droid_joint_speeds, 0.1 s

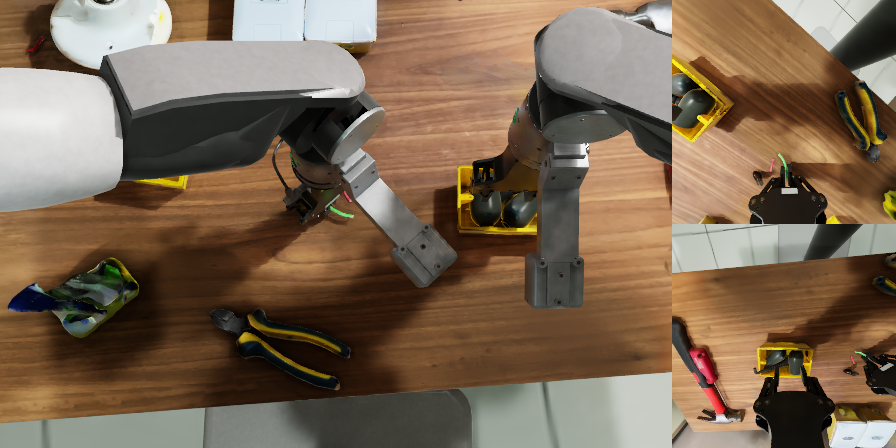R joints 114 41 -128 -103 -1 -35 62, 380 -170 82, 0 -1 -100, -1 100 -1, 37. L joints -105 12 127 -92 -31 20 -56, 381 17 19, -1 0 -100, -70 71 1, 4. Camera 153 -4 850, 24 1 -97, 2 -100 -1

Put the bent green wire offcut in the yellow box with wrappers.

[0.01, 0.00, 0.00, 0.02, 0.02, -0.02, 0.02, 0.47, -0.12, 0.15, -0.19, -0.09, 0.04, 0.04, -0.22, 1.00]
